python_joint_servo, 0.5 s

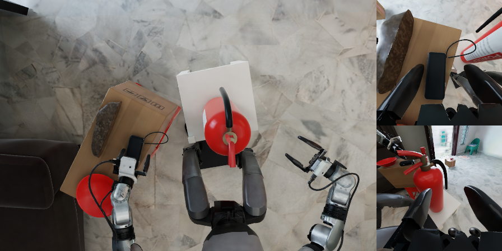R joints -9 -51 0 38 42 -12 72, 295 -266 844, 65 69 -31, 74 -68 3, 60. L joints -41 70 -43 19 -58 40 -22, 346 258 781, 54 -24 -81, -39 -92 2, 77. Camera 625 -11 1757, -21 7 -97, -19 -98 -3
right.servo_j([-0.160, -0.888, 0.008, 0.663, 0.732, -0.210, 1.265])
right.gripper.move(0.060)
left.servo_j([-0.713, 1.222, -0.756, 0.337, -1.012, 0.699, -0.389])
left.gripper.move(0.077)

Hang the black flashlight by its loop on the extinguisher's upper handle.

left.servo_j([-0.734, 1.236, -0.777, 0.438, -0.968, 0.670, -0.476])
left.gripper.move(0.078)
